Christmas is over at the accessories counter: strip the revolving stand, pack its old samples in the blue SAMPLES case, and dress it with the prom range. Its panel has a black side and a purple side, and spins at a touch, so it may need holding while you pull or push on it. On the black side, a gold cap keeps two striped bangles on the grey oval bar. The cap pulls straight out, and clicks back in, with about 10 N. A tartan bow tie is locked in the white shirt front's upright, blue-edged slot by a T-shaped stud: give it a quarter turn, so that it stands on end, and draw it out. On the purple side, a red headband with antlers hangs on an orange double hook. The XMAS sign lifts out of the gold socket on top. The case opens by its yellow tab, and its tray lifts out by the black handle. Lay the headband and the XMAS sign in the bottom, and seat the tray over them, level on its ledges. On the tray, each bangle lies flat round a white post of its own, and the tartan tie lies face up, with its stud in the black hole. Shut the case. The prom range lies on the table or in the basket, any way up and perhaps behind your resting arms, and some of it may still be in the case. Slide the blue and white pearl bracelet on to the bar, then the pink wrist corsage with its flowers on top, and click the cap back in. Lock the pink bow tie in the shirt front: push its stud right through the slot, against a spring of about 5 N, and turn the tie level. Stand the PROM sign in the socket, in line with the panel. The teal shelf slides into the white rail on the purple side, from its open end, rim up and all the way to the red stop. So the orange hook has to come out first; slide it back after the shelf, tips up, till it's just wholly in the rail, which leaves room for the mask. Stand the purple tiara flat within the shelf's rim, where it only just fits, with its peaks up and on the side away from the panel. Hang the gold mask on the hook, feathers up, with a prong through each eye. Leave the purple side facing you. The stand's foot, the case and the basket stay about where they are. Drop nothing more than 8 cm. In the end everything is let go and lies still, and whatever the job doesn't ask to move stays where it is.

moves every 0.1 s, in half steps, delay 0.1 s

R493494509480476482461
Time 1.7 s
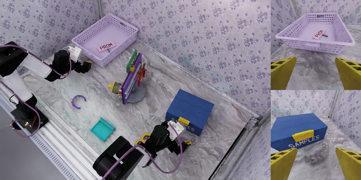C556 R555743357577539550556494418093 L428745472544543579586504449093

R487488518460452464461
R484482519445438446480
R488470513443432434500
R487462511444430425500
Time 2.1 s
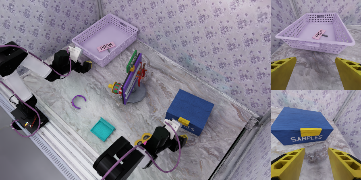C556 R553744359571540557569472434055 L428745472544543579586504449093

R487454511448428419500
R486448514451428412500
R486444514454430406500
R485446512457432403500
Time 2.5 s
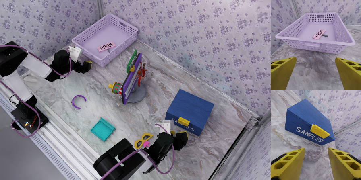C556 R552742359561536571568430477055 L428745472544543579586504449093

R485448512458436402500
R490452508463444407500
R494456507467450412500
R503468514476462430500
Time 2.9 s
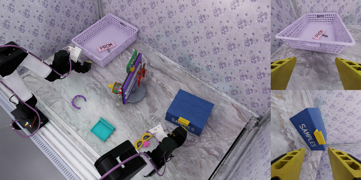C556 R551738359554529579540409507055 L428745472544543579586504449093

R511480524481470445500
R513488534491480465500
R518486540497486475500
R514476531504490481500
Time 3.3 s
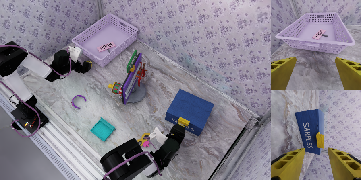C556 R552739361548528583518404522055 L428745472544543579586504449093

R510474522506494487500
R505474518506494489500
R502476516505494492500
R502478516506496493500
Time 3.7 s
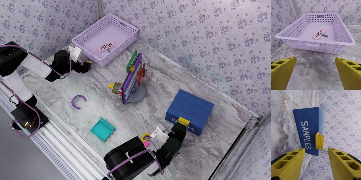C556 R553739362548527583515404523055 L428745472544543579586504449093

R501478515506496493500
R502482512504496494500
R501490508
R501496504
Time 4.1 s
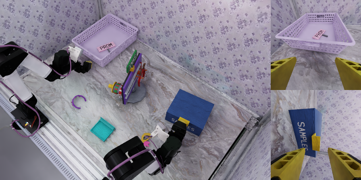C556 R554736364548524585511403521055 L428745472544543579586504449093

hold
hold
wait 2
R506502510
R514504520501502502500
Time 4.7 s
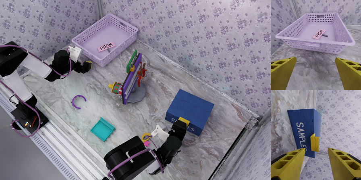C556 R554736364547523585511403521055 L428745472544543579586504449093

R518508531
R521510533501502502500
R519508527
R520506520
